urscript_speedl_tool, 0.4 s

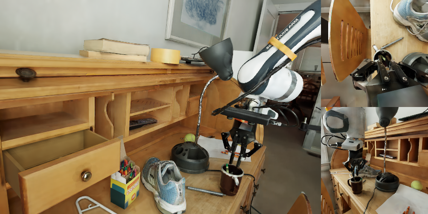R 280 316 573, -15 97 -21, -78 2 63, 16. Camera 436, 2 25 97, 100 -9 0

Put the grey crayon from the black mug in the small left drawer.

speedl(in_tool([-0.001, 0.001, 0.061, 0.00, 0.00, 0.00]), a=5)
rq_move(206)
